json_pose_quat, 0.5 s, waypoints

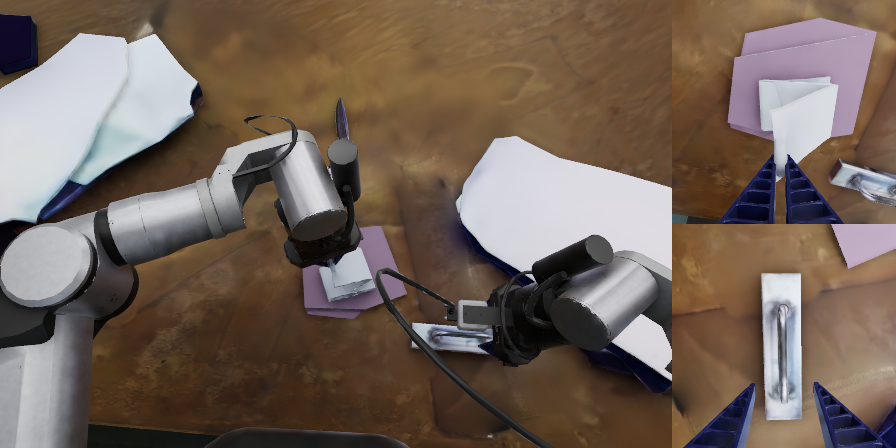R 298 -288 104, 1 26 -96, 100 -3 0, 49. L 401 -18 143, 4 -9 -100, 36 -93 10, 9. Camera 165 -38 840, 41 2 -91, 4 -100 0
{"right": {"position": [0.298, -0.288, 0.104], "rotation": [0.093, -0.712, -0.690, -0.095], "gripper": 0.049}, "left": {"position": [0.401, -0.018, 0.143], "rotation": [0.048, 0.982, 0.182, 0.010], "gripper": 0.009}}

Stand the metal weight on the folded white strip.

{"right": {"gripper": 0.050}, "left": {"position": [0.391, 0.007, 0.092], "rotation": [0.020, 0.983, 0.183, 0.005], "gripper": 0.000}}
